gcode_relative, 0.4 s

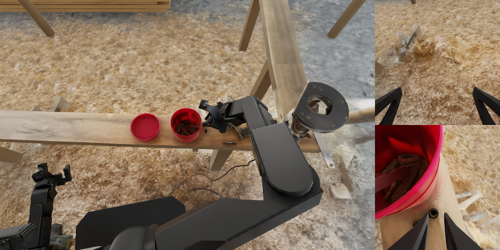R 510 -459 32, 28 52 -81, 89 -46 0, 22. L 508 276 -201, 82 10 -56, 2 -99 -14, 99. Base. Camera 196 -342 732, 41 -5 -91, -18 -98 -3

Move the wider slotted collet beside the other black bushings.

T1 G91 G1 X0.5 Y0.4 Z-9.1 A0.0 B0.1 C-0.2 S21.8
